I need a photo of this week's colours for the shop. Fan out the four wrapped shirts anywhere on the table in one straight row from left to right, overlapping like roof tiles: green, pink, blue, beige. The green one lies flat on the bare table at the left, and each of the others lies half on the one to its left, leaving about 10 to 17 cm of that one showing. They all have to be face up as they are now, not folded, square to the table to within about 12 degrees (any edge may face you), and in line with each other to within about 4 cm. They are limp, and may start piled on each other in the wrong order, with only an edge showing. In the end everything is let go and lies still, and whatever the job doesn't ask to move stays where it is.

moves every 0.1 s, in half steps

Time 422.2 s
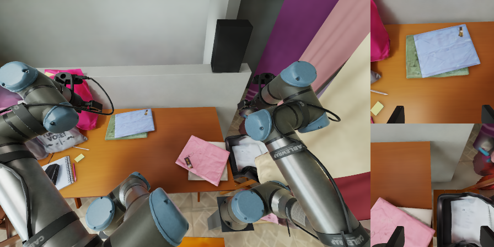C551 R576627374498590543600501503088 L393621367498588548600500504088

L505516509498510501500
L509532519497520503500
L520572541494542502490
L527598556491558505490
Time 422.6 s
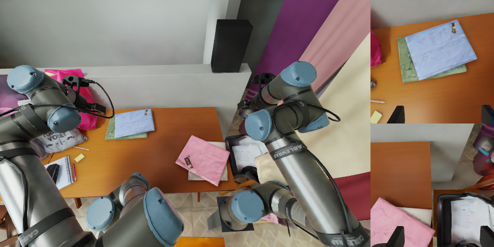C551 R576627374498590543600501503088 L396629372504589545599502487083

L535624568490572506481
L538628571489576509490
L537634573488578508482
L537634573488578508491
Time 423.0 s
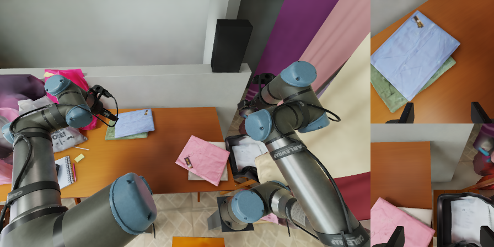C551 R576627374498590543600501503088 L402653385519592533581504442064

L536634572490578506483
L538634571490578506491
L534624566490574506485
L531614563491568508493
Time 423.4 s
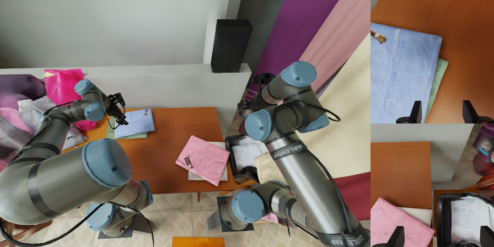C551 R576627374498590543600501503088 L409677397527595515544502410048

L521580545494548505491
L513552531495532504500
L503520513498512501500
L502508506
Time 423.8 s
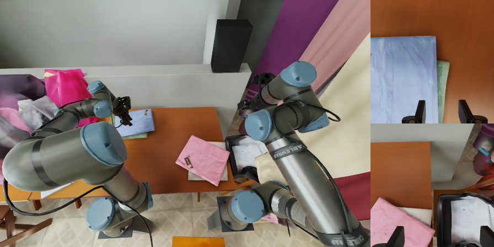C551 R576627374498590543600501503088 L411686402527596507526500404042

hold
hold
hold
L497522500498500507500
L496544498496500514500
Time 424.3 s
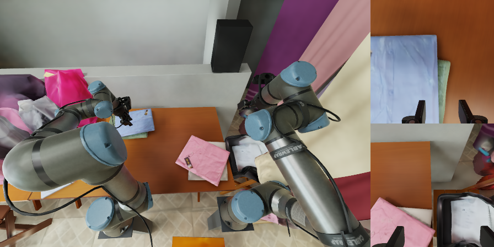C551 R576627374498590543600501503088 L411688402525597507527500404042

L490586495491500529500
L489610494489500536500
L489610494491498535500
L492592497493498525500
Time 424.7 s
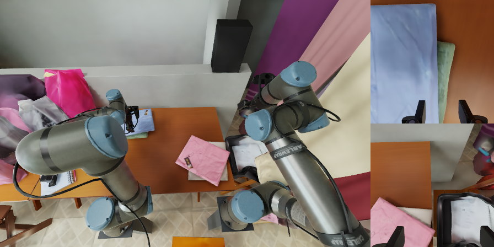C551 R576627374498590543600501503088 L409706401505600502527501404042

L496570498496498514500
L499560498497500505500
L500534497
L499516498
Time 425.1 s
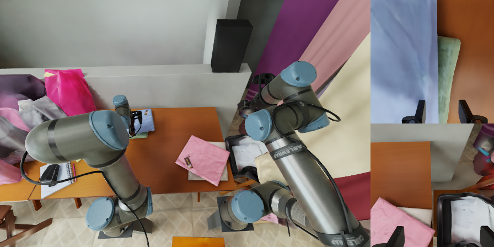C551 R576627374498590543600501503088 L409715401501600500527500404042

L500502500
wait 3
L500502500
L498504501
L500504503
L500504503
L500504503
